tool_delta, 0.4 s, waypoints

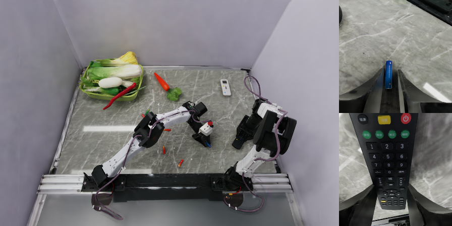R 423 934 429, 0 100 0, 79 0 -61, 48. L 227 935 386, 63 32 -71, -75 0 -66, 24. Camera 953, 2 85 52, 100 -2 0

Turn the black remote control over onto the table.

R498495449500503495455 L539502468501496497501
